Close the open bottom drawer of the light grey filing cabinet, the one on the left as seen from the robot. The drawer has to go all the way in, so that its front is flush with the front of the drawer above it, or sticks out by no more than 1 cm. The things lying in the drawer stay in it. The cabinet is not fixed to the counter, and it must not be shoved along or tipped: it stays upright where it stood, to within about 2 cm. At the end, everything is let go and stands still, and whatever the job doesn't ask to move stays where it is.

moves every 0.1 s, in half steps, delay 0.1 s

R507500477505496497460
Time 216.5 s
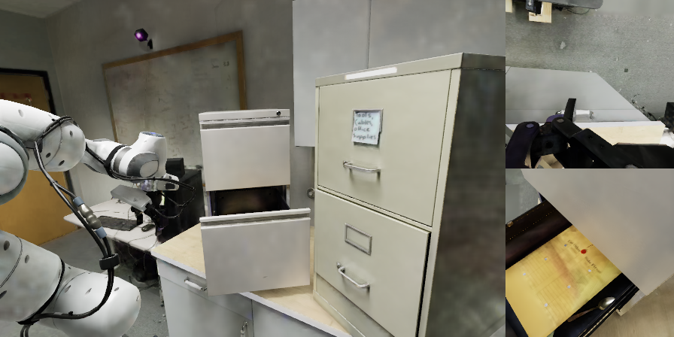C513 R402602457478597512415475546087e391516334

R516500453508494494460
R549502425515488490460
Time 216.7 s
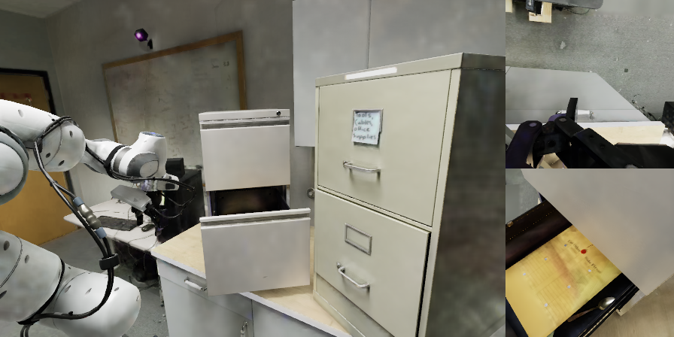C513 R402602457478597512415475546079e391517333

R583502403521482485460
R616504403526480483460
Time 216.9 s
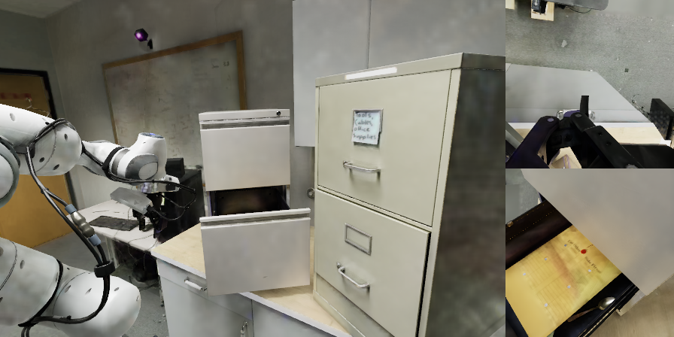C513 R405602453479597514413475542060e390519329

R632506412528480483460
R641510431528478481460
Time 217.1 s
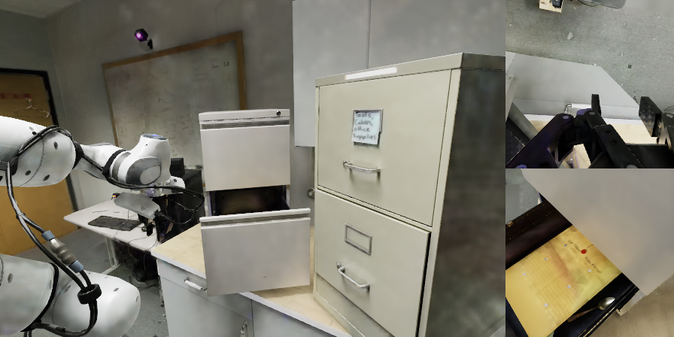C513 R413602447482597519410476537040e389523322

R646512449528478481465
R649514467528478481475
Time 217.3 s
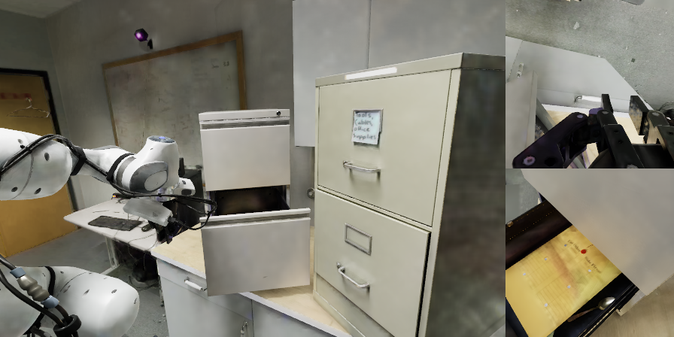C513 R424603442484596524408477531021e387527317

R650514478527478481484
R651514488527478481494
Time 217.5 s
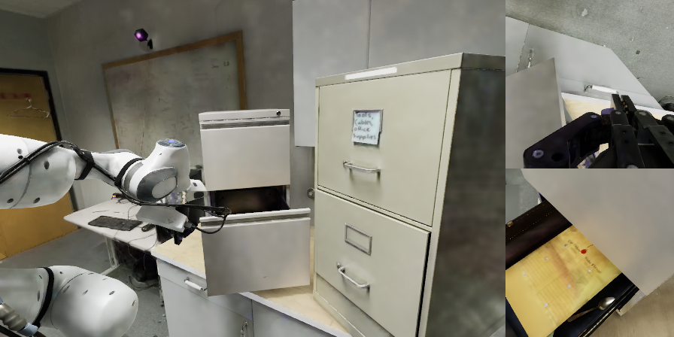C513 R435603440487594531405479524003e386528315

R654514495525478480500
R656516502523476480500
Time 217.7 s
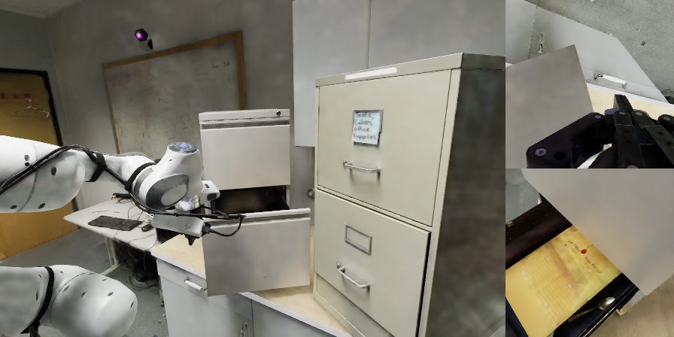C513 R446604439489592537403481518000e387527316

R658516507520476481500
R661514514520476481500
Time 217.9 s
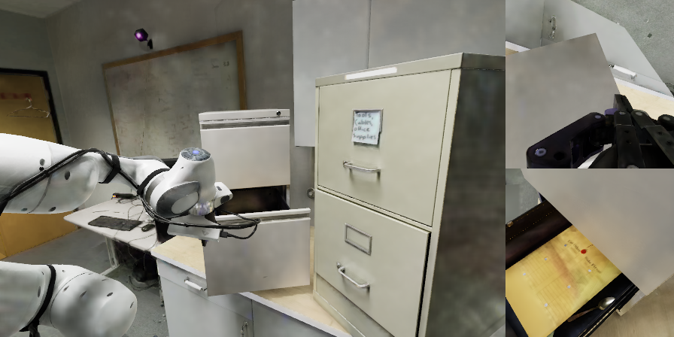C513 R457605439491590543402484512000e391525317

R663512521520476481500
R652510528518478482500
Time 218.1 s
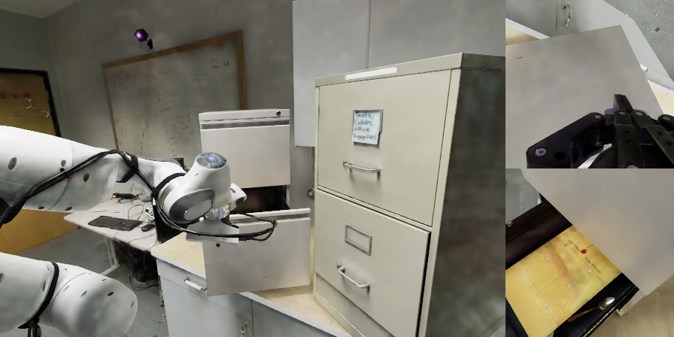C513 R468606439492587549401488506000e396523320

R642510534517480484500
R621506536515482486500
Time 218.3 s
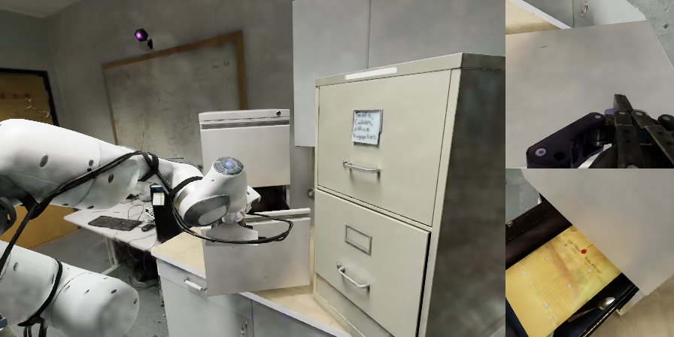C513 R476607440493585552400491501000e401521323

R606504537512484487500
R580500532509488490500
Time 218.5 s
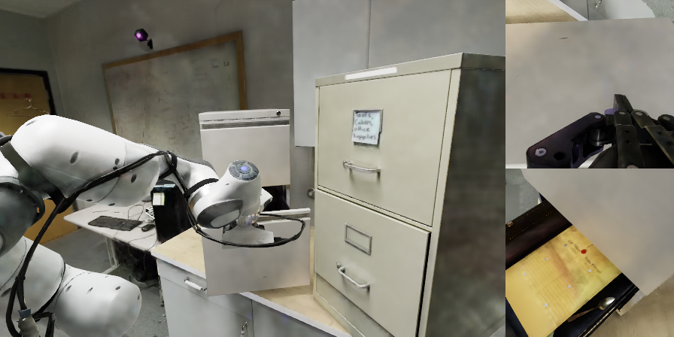C513 R487608442494583555400495496000e410518327

R560498528509492492500
R540496520506494493500
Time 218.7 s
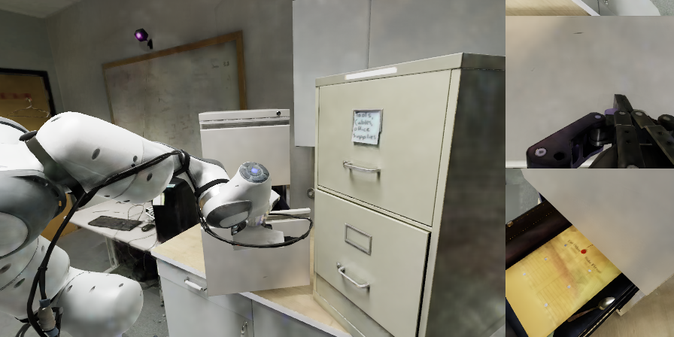C513 R492608444494582557400497493000e414517330

R525496514506496495500
R518494509
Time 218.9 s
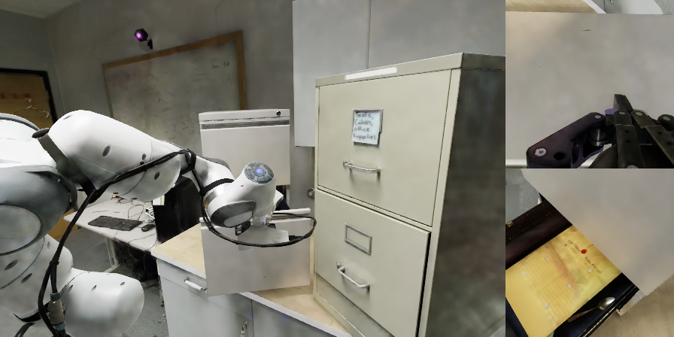C513 R494608445494582557400499492000e416517332

R514494508
R512494508
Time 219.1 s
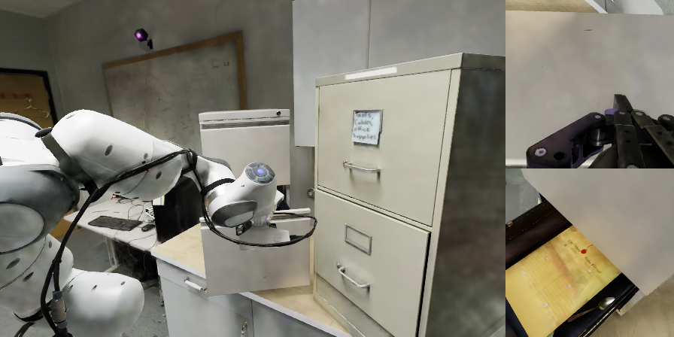C513 R495608445494582557400499491000e416517332

R510494507
R509496505
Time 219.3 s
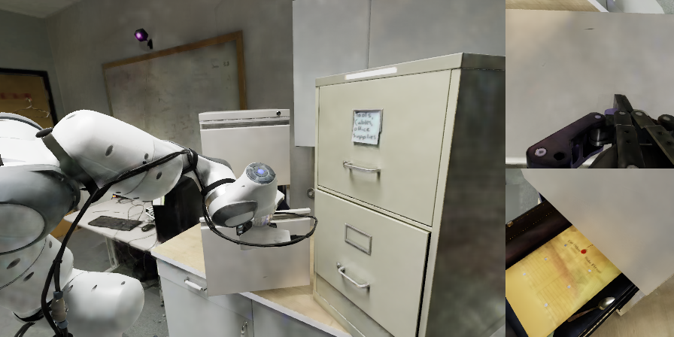C513 R495608446494581558400499491000e417517332

R507496504
R504498501
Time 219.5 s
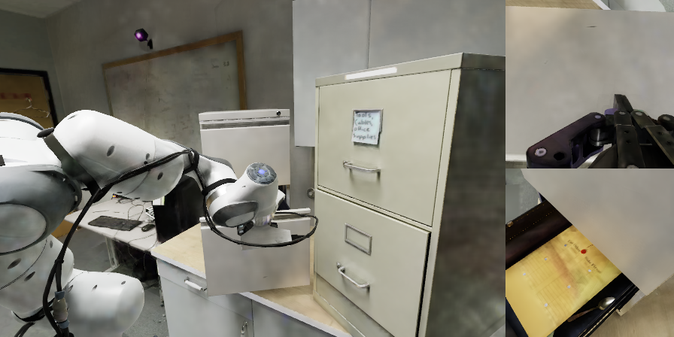C513 R496608446495581559400500491000e417517332

hold
hold
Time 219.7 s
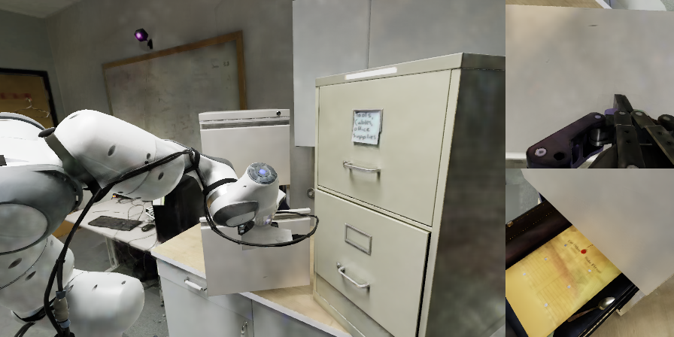C513 R496608446495581559400500491000e417517332

hold
R499500512
R498502522
R496502534
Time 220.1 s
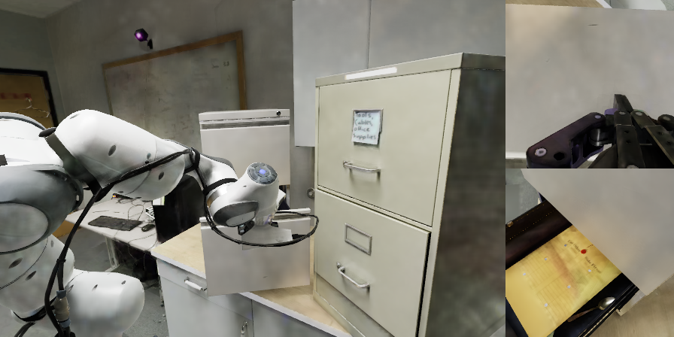C513 R496607447495580559400500491000e417517333

R496504543
R496504557
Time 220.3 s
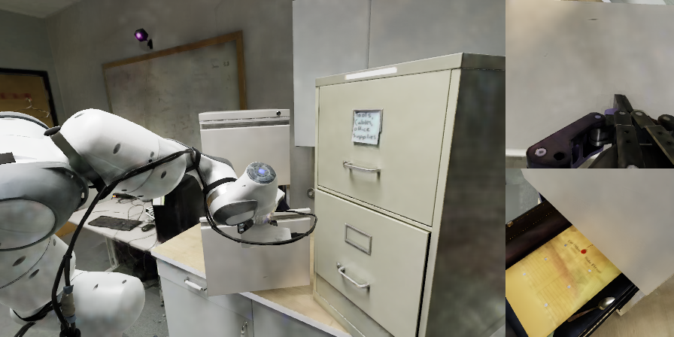C513 R495607449494580560400500491000e418516334

R496506570
R495506586
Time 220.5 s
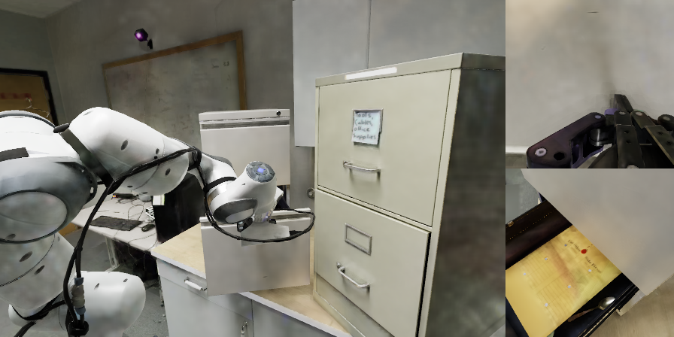C513 R495608453494580560400500490000e420516336

R490504603
R490504599
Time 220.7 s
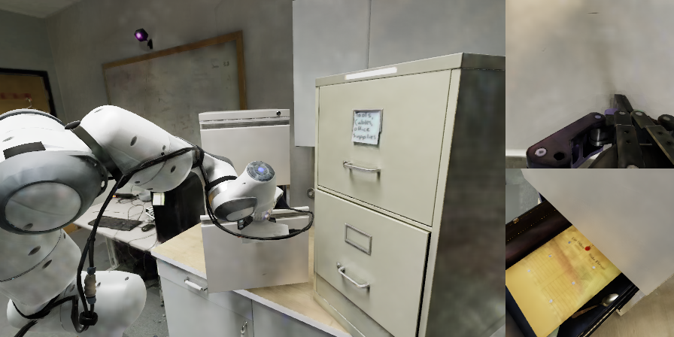C513 R495608457494580560400499491000e422515340

R490504603
R490506603
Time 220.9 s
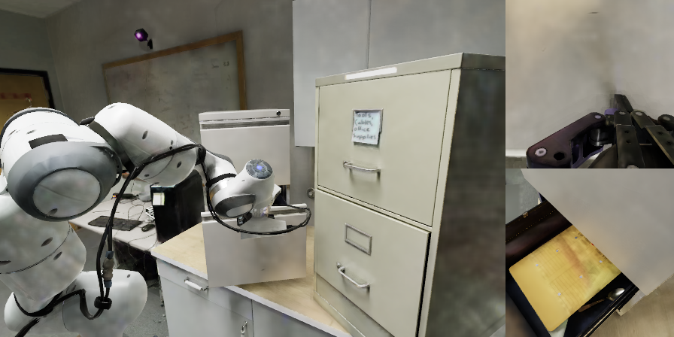C513 R494608464494580560400500491000e424514346

R490506591
R491506595
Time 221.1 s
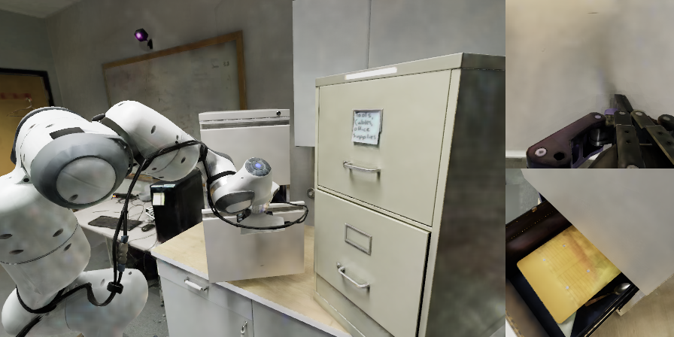C513 R494608471494580560400499491000e425513352

R490506597
R491504589
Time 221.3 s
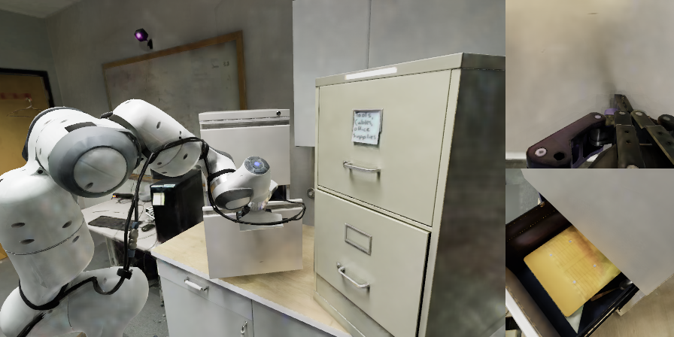C513 R493609477494580560400499491000e425512358

R491504595
R490506599
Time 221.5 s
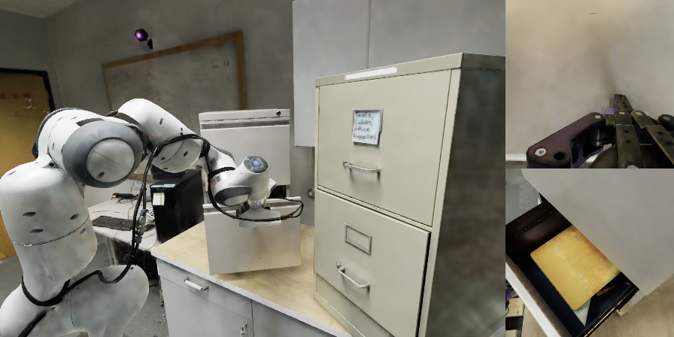C513 R492609484494580560400499491000e424512365

R490506591
R489506595494498500500
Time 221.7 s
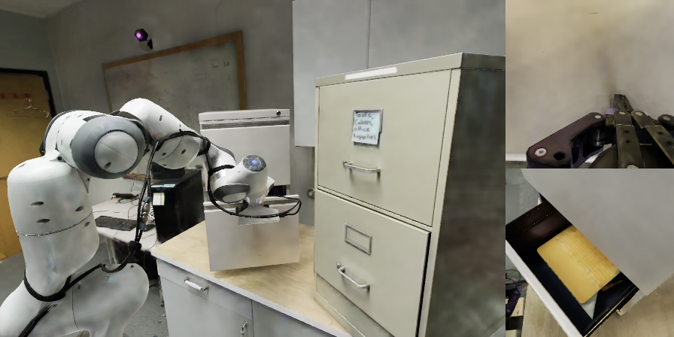C513 R492609490495579561400500492000e421512372

R490506599494498500500
R490506591494498500500
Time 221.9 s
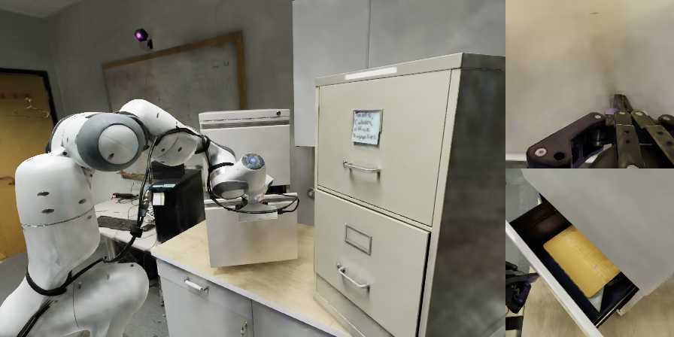C513 R491609496495579561400500492000e418512381

R489508595494498500500
R489508595
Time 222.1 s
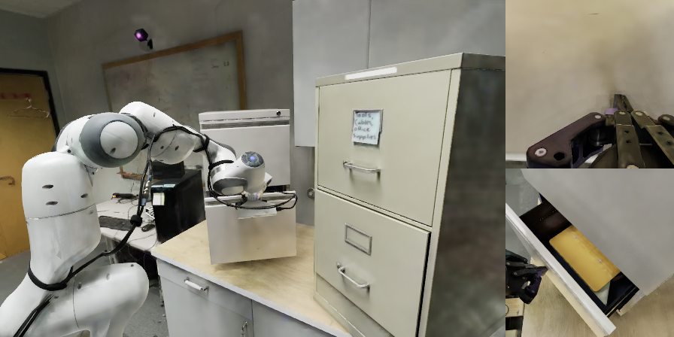C513 R491609502495580560400500492000e414514389

R490510576
R490510570
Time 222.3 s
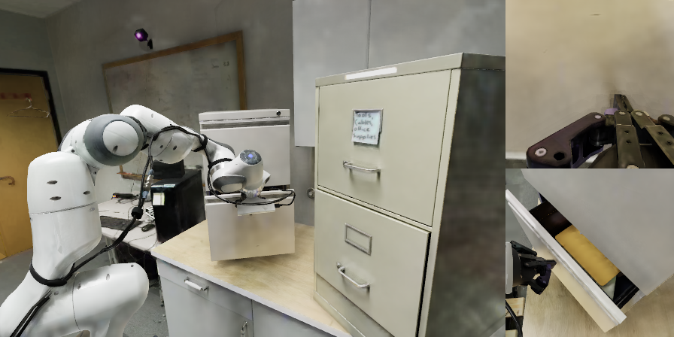C513 R490609508496580559400502491000e412516395

R491510560
R492510548498500506500
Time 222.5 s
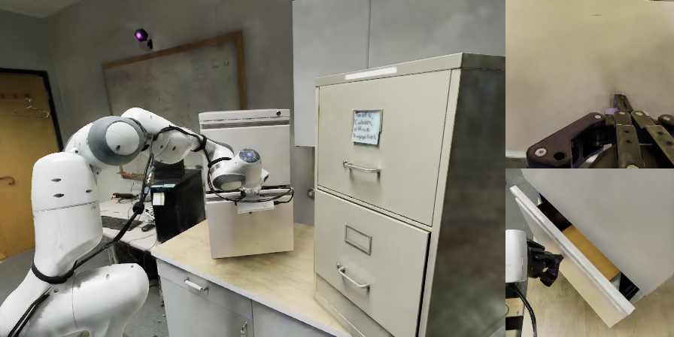C513 R490609511497580559400503491000e410517399

R492510541498500508500
R493510538498502508500
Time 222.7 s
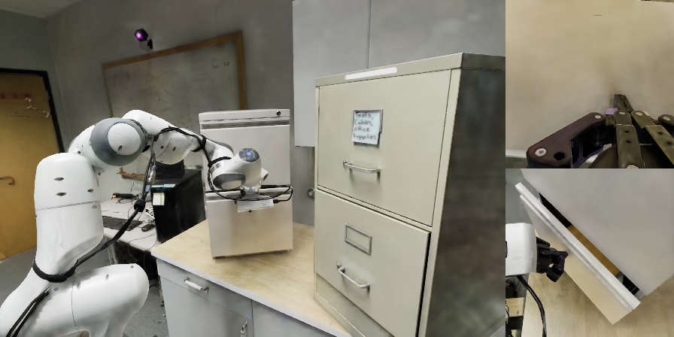C513 R490609515497581559401504490000e409519402

R493510529498502508500
R492510529498502508500
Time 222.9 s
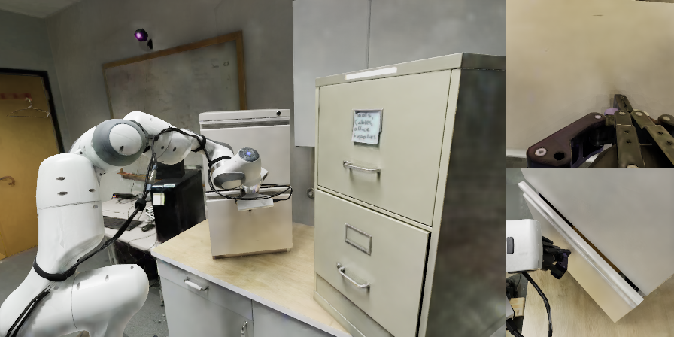C513 R490609517497581559401504489000e409520404

R492510527497502510500
R492510529499502510500
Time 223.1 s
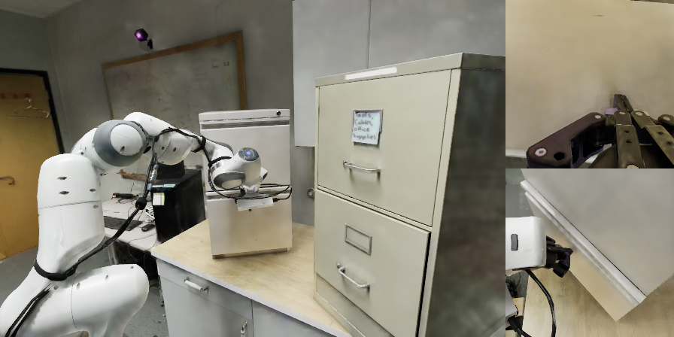C513 R490609519497581559401504489000e409521405

R492510529499504510500
R492510529499504510500
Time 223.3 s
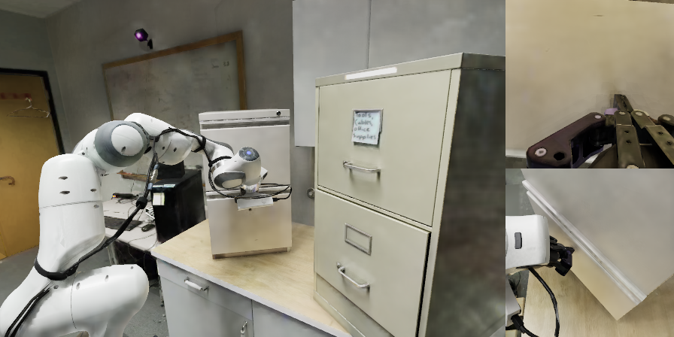C513 R490609520497581559401504489000e409521406

R490510526497504510500
R491510522497502510500
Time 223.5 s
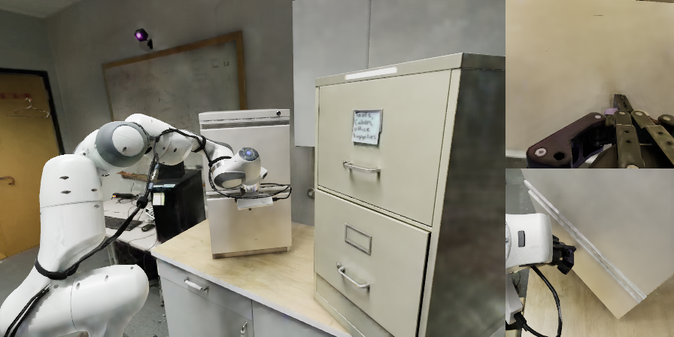C513 R489609521497581559401504489000e409522407

R491510516497502510500
R491510518498502508500
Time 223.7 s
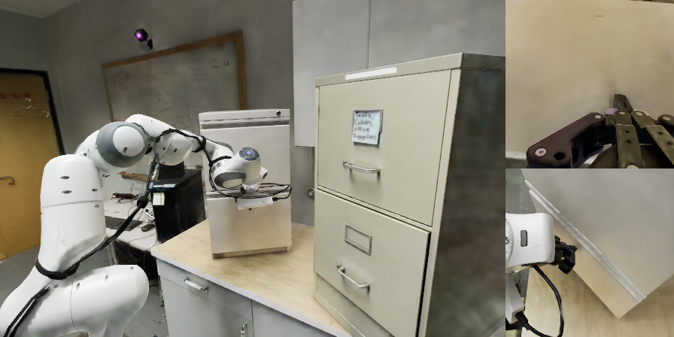C513 R490610522497581559401503489000e409522407

R491508518498502508500
R491508518498502508500
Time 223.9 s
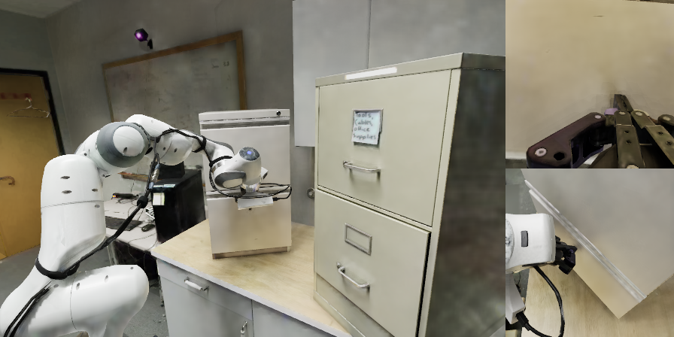C513 R490610522496581559401503489000e409522408

R489508517498502508500
R489508517498502508500
R489508517500502508500
R492508493500502508500
R494508471500502508500
R498500435498502508540
R501492398498502508540
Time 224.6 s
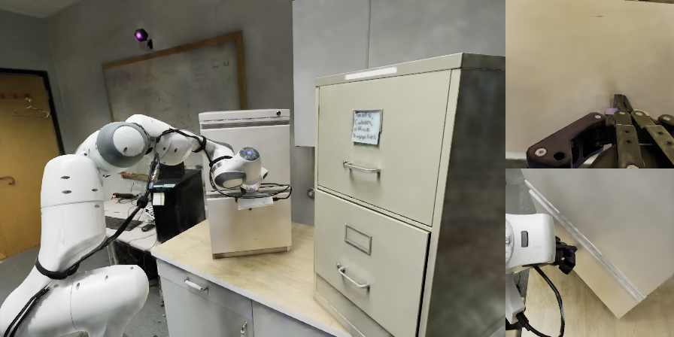C513 R490610521496581559401503489000e409522408

R499476370498502508540
R490462357502500509540
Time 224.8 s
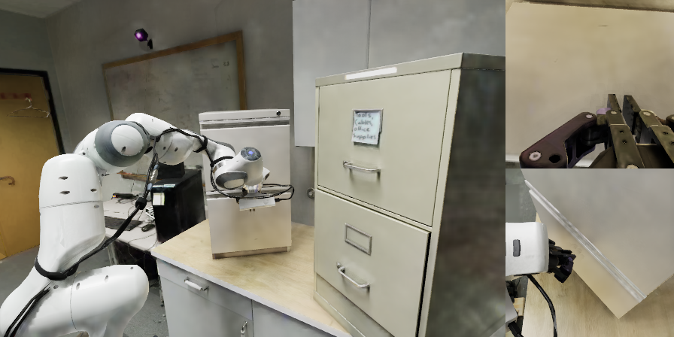C513 R493609516498581558401504491017e410520404

R476454370503498511540
R464454387504498514540
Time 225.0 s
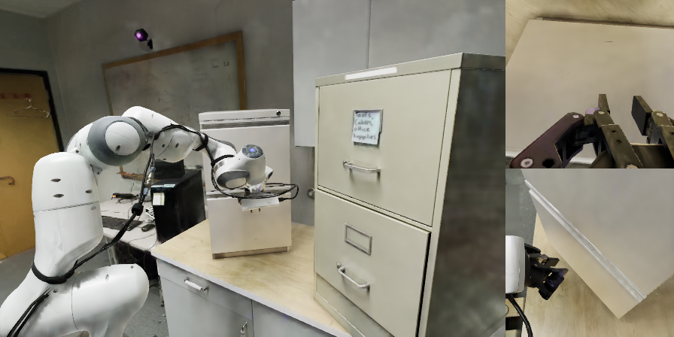C513 R496606506500582557401506492036e412516395

R458464417504498514540
R459472440505498512538
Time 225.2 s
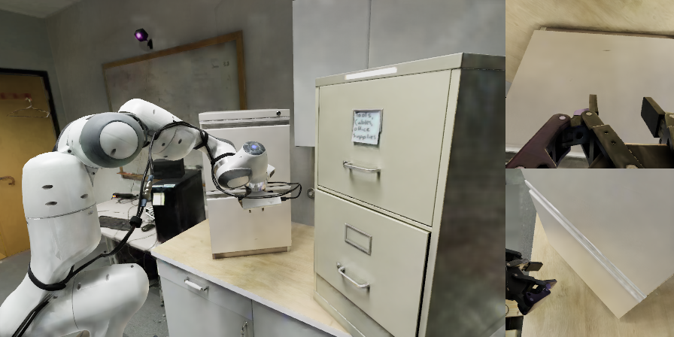C513 R496603499499582557400505491054e417513384

R461484462505498510529
R467494478502498507520
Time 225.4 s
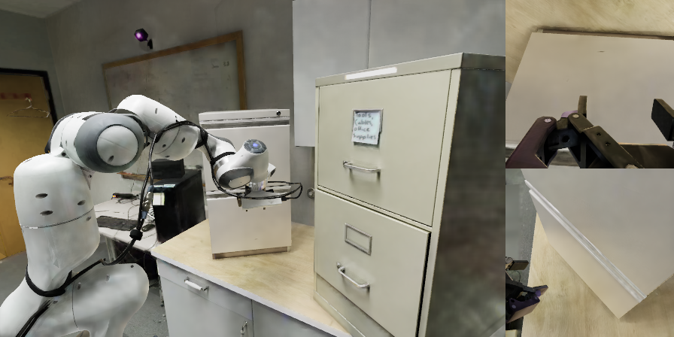C513 R495600495497581558400503491072e420512376

R473500486500500506510
R478504489
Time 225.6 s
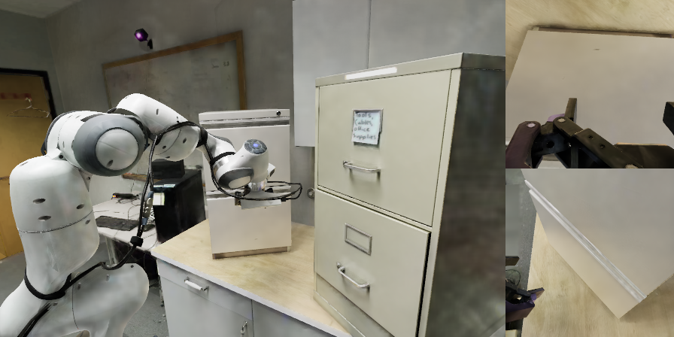C513 R494599494495580559401501490087e421511373

R483506489
R483506489
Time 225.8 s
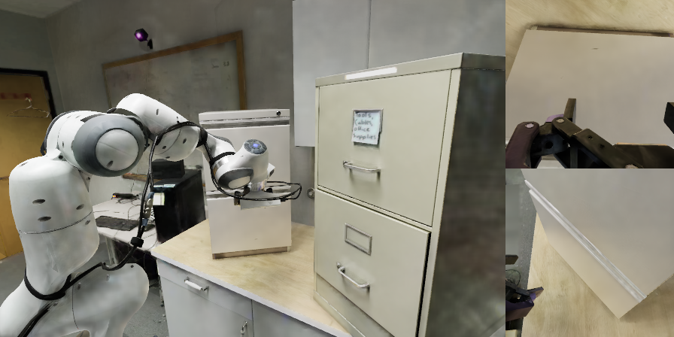C513 R493599494495580559401501490088e421511372

R487504488
R493500490
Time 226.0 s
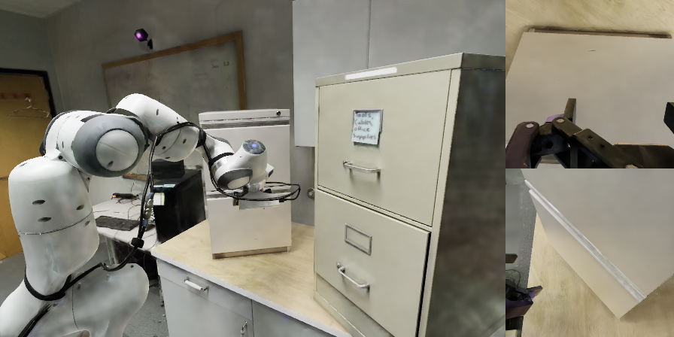C513 R492600494495581558400500490088e422511371

R498498493
R501498496
